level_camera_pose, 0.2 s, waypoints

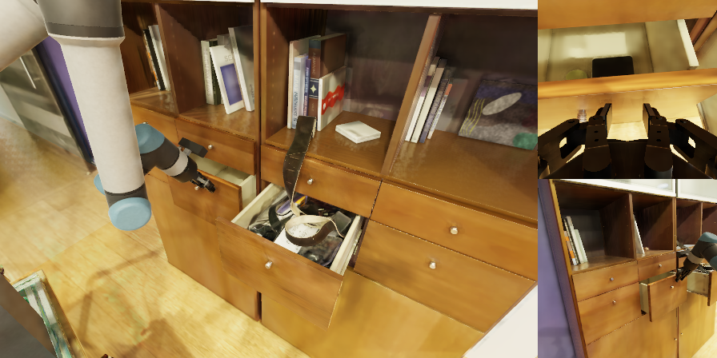R -197 512 689, 34 82 45, 80 1 -61, 35. Camera 708, 1 57 82, 100 -1 0
R451628422534582545580501439035

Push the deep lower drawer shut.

R453627426534582546580500440035
